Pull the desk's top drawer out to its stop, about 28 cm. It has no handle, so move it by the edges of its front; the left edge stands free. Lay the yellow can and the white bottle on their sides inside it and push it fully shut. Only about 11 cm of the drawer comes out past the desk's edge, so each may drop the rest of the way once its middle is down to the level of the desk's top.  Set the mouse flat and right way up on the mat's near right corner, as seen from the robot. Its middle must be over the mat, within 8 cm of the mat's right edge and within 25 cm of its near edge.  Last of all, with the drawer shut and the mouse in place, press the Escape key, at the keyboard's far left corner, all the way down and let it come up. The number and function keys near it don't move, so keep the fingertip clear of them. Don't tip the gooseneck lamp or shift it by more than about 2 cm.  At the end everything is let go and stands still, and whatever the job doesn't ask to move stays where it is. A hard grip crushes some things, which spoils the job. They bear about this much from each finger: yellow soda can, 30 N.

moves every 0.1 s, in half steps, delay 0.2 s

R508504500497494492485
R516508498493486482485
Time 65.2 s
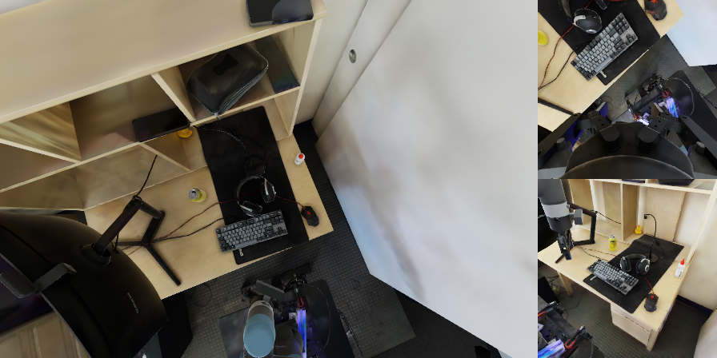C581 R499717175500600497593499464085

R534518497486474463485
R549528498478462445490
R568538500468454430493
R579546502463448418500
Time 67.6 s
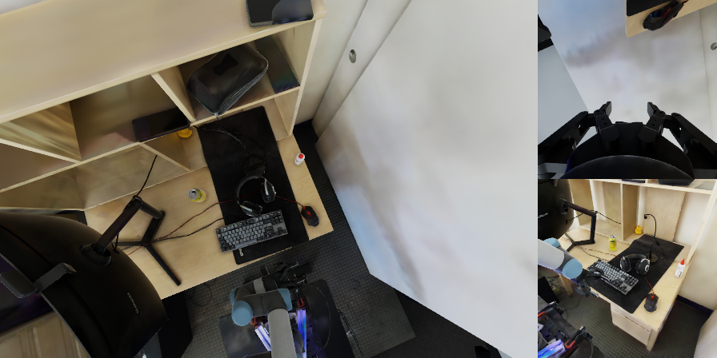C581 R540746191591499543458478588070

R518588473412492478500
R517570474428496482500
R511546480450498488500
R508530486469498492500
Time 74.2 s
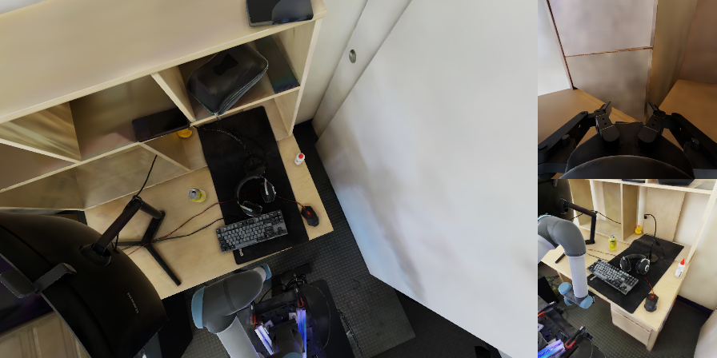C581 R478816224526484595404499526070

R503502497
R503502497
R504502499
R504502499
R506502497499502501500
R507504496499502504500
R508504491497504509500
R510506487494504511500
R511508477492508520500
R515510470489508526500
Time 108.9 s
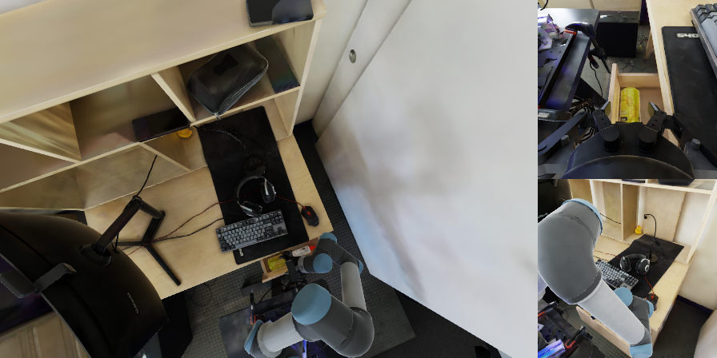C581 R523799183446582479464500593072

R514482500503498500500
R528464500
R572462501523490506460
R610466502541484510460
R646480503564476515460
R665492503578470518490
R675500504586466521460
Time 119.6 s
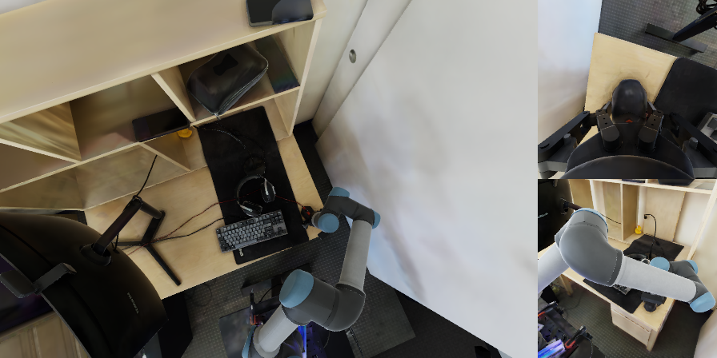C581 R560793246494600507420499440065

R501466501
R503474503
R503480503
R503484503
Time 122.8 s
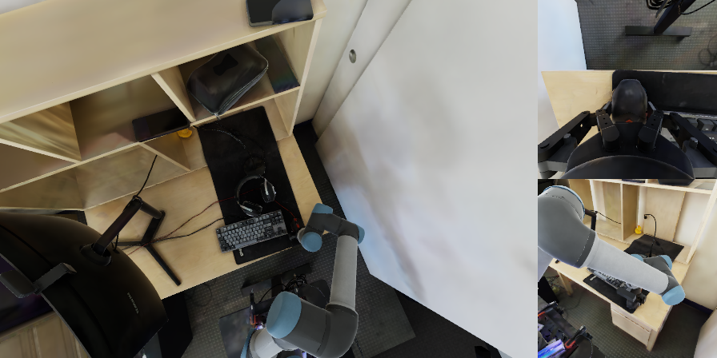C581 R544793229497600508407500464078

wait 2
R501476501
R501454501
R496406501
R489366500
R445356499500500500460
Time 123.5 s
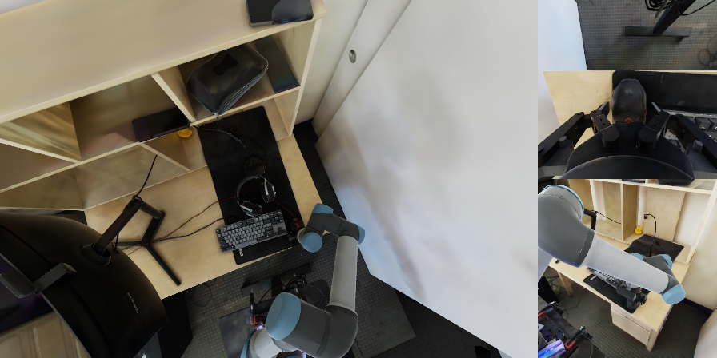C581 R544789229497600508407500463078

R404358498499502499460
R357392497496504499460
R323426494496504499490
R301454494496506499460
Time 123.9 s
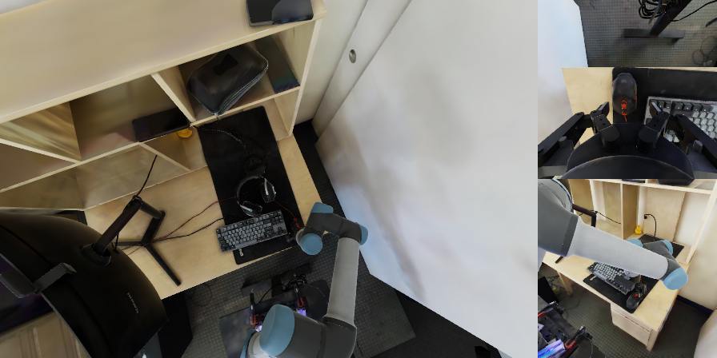C581 R537773229497600507407500464069

R288472493496506499460
R282480493496506499460
R279484493496506499461
R279488493494504497466
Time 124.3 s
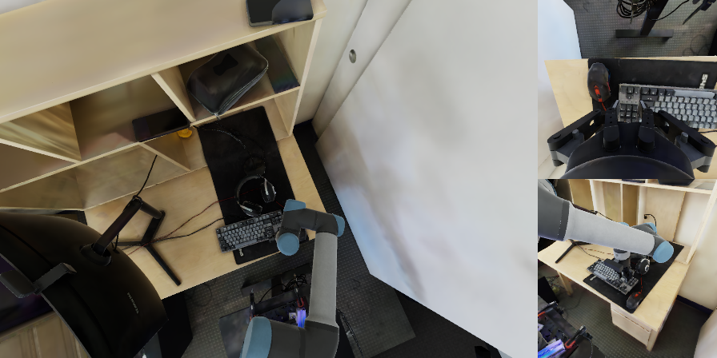C581 R513767228498600505406500466034

R278490492494504497478
R278492492494504497493
R278494492494506497500
R278494492494506497500
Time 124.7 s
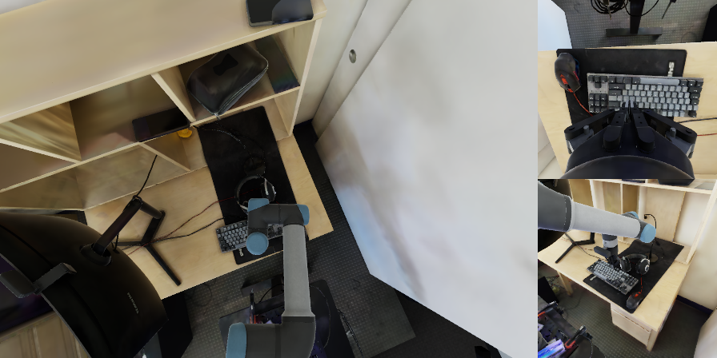C581 R486765228499600504405500468001

R278496492494506497500
R292516494494504497499
R306536497494504497499
R344568501
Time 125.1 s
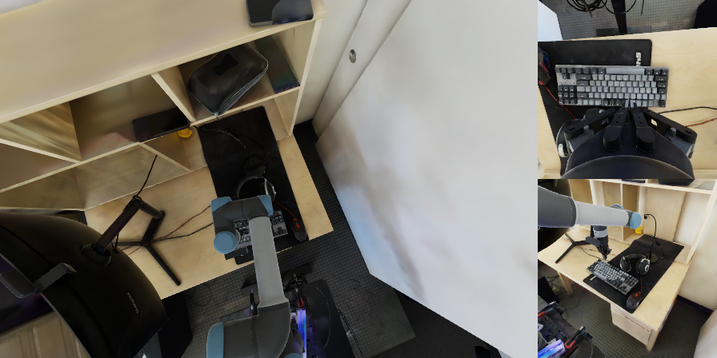C581 R460764227500600502405500470001

R377592505
R414596508
R441594509
R465572507
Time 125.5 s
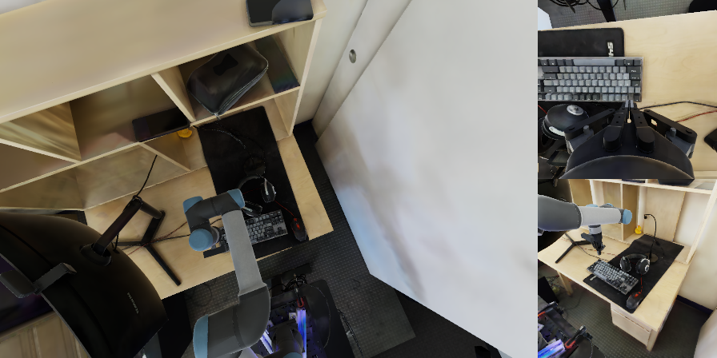C581 R442771227500600500404500471001

R480550506
R492530503
R496518501
R499512501
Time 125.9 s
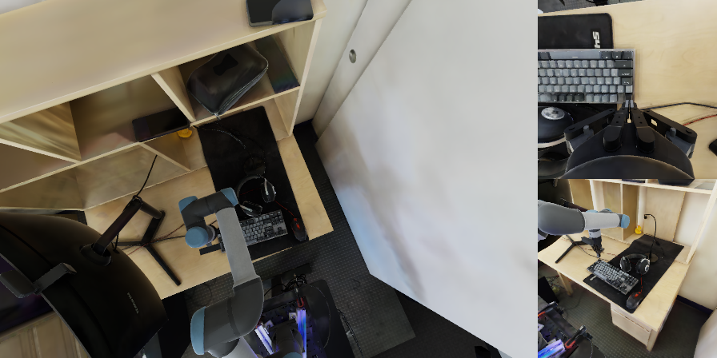C581 R437779228500600500404500471001

R499510501
R500508500
R500506500
hold
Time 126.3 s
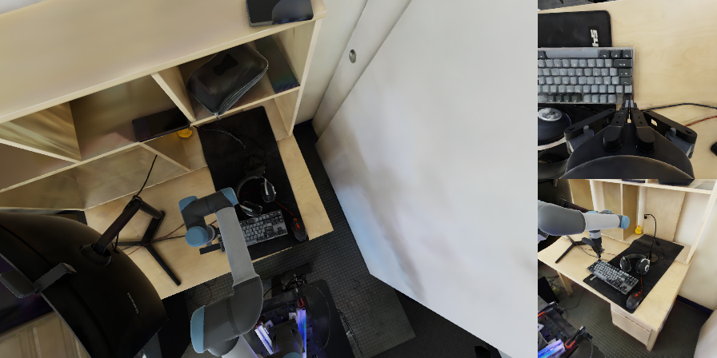C581 R437780228500600500404500471001

hold
hold
hold
hold
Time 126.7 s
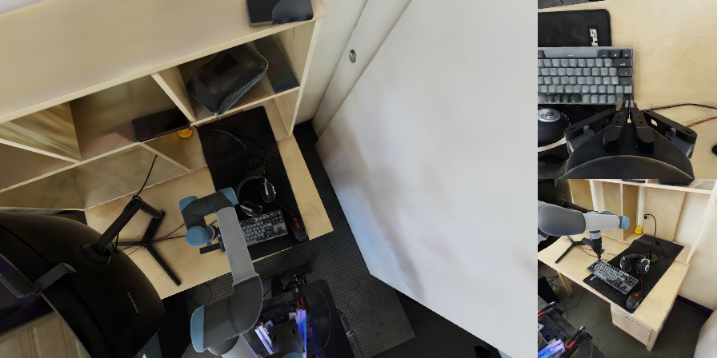C581 R437781229500600500404500471001

R500500500
R500502500
R500504500
R500506500
R500506500
R500506500
R500508500
R500508500
R500508500
R500508500
R501508499
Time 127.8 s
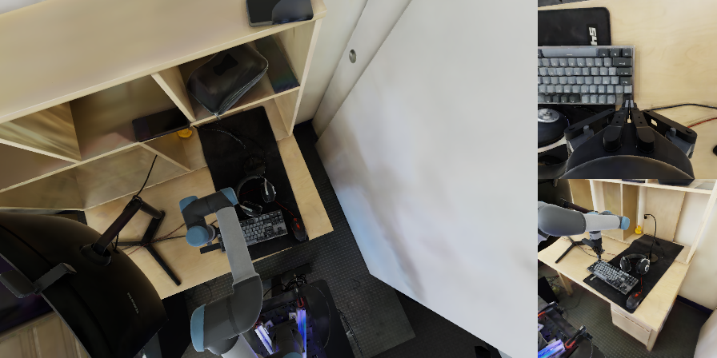C581 R437782229501600500404500471001

R501506499
R501506499
R501504499
R500504500
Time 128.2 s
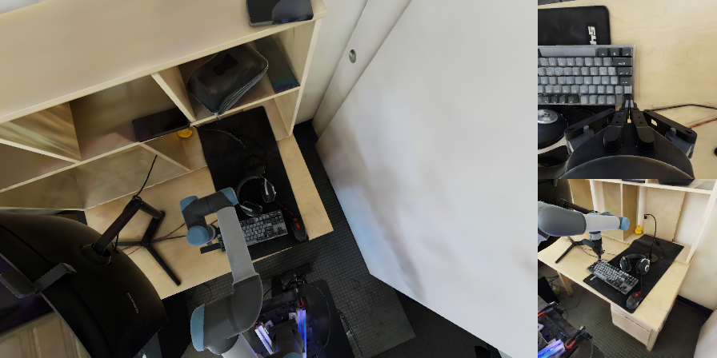C581 R437782229501600500404500471001

hold
R500504500
hold
R500504500
hold
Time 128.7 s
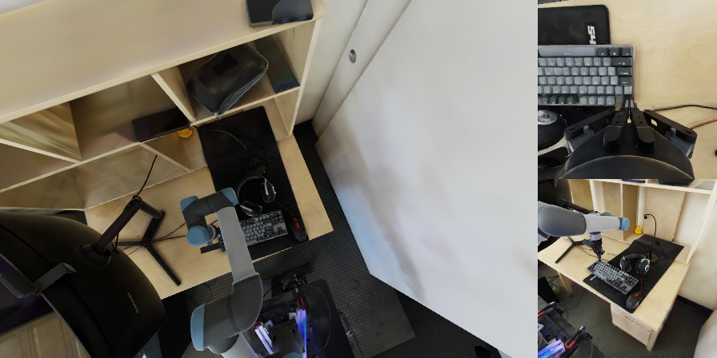C581 R437783229501600500404500471001

hold
R500502500
R500502500
R501504499
hold
R500500500
hold
R500498500
R500496500
R500494500
R500494500
R500478500
R499460501
R501424493500500500540
R506390486501500501540
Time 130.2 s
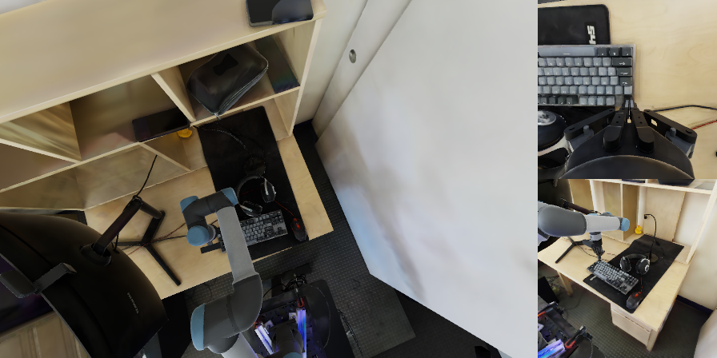C581 R437783228501600499404501471001

R508368474501500501540
R513358467501500501540
R513374467501500501540
R510394470501500501540
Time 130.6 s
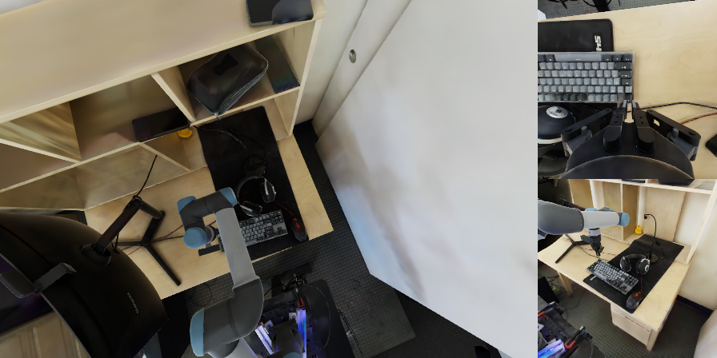C581 R438771227501600499404500471024

R507426479500500500540
R504450487500500500540
R503468491500500500539
R501478496501500501528
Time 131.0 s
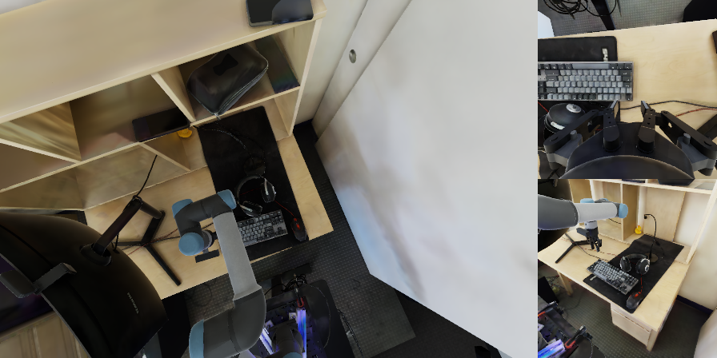C581 R439761223501600499404500471057

R501484499503500500513
R500486500503500500505
R500490500
R500494500
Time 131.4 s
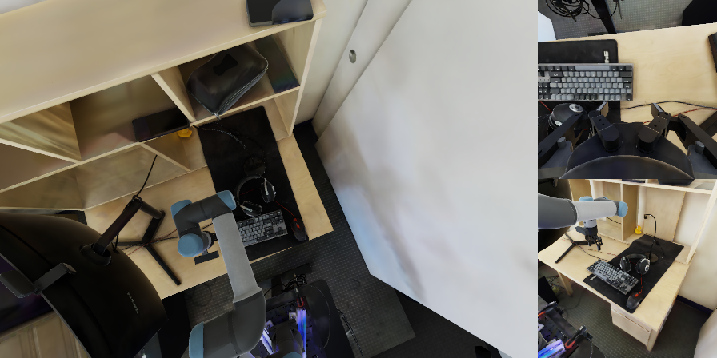C581 R439759223501600499404500471084

hold
hold
hold
hold
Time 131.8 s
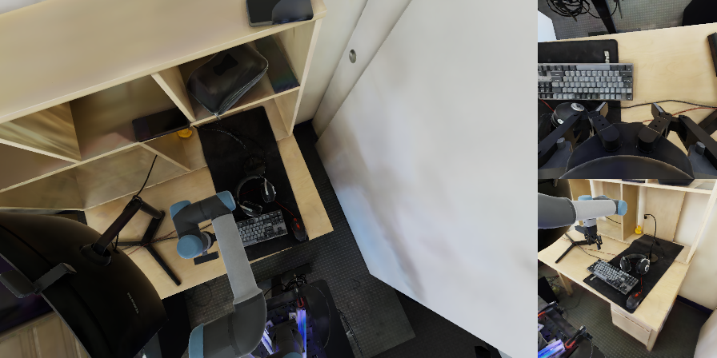C581 R439758223501600500404501471084

hold
hold
hold
hold
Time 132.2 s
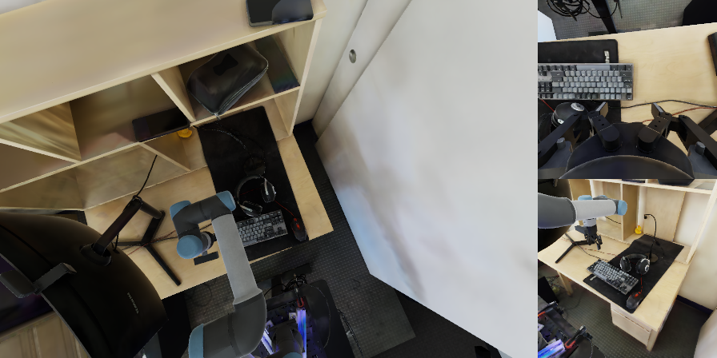C581 R439758223501600500404501471084

hold
hold
hold
hold
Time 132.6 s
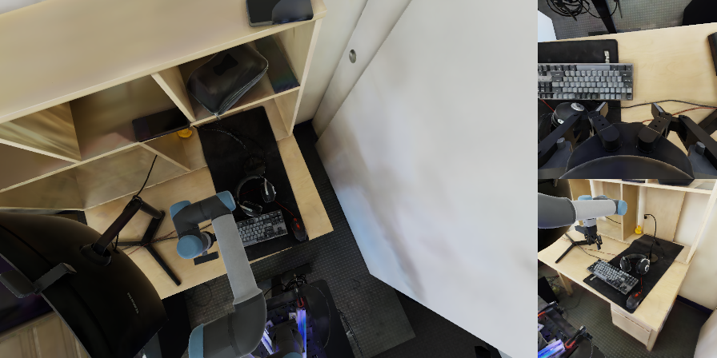C581 R439758223501600500404501471084

hold
hold
hold
hold
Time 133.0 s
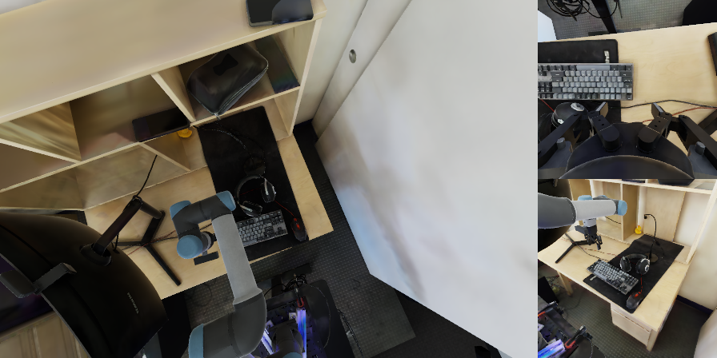C581 R439758223501600500404501471084

done
